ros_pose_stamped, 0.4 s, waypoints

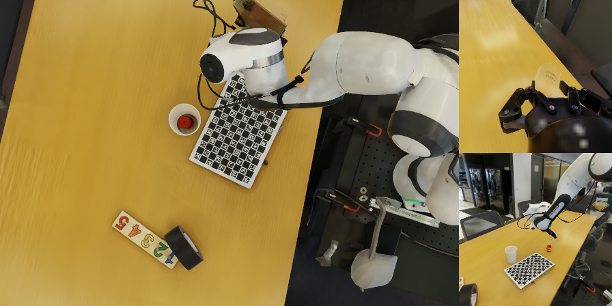R 535 -237 151, -24 -65 -72, -94 33 1, 62. Camera 488 219 1473, 3 -7 -100, -94 -35 0
pose: {position: {x: 0.5349, y: -0.2371, z: 0.1514}, orientation: {x: 0.539, y: -0.754, z: 0.212, w: 0.310}}
gripper: {position: 0.0623}

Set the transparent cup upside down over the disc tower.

pose: {position: {x: 0.5504, y: -0.2175, z: 0.1491}, orientation: {x: 0.511, y: -0.736, z: 0.262, w: 0.359}}
gripper: {position: 0.0622}
